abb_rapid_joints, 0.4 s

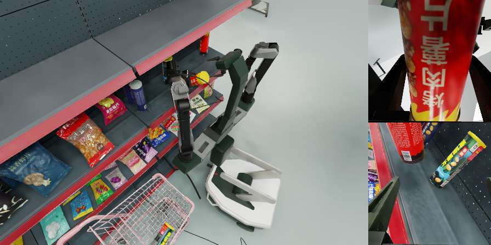R joints 20 79 -6 -77 39 -38, 226 -140 152, 48 88 4, 70 -40 59, 97. L joints -35 100 -81 37 -54 -86, 209 37 172, -20 -85 -49, 66 -49 58, 65. Camera -347 709 985, 40 -41 -82, -72 -70 0
T_ROB_R: MoveAbsJ [20.4,79.1,-5.6,-77.2,39.2,-38.4], vmax, fine, tool0;
T_ROB_R: g_MoveTo 97.0;
T_ROB_L: MoveAbsJ [-35.2,99.5,-80.6,37.4,-54.1,-85.8], vmax, fine, tool0;
T_ROB_L: g_MoveTo 64.8;

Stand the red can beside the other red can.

T_ROB_R: MoveAbsJ [29.4,86.8,-7.5,-82.6,36.2,-41.3], vmax, fine, tool0;
T_ROB_R: g_MoveTo 98.1;
T_ROB_L: MoveAbsJ [-39.8,108.5,-89.8,29.4,-59.8,-94.7], vmax, fine, tool0;
T_ROB_L: g_MoveTo 24.5;
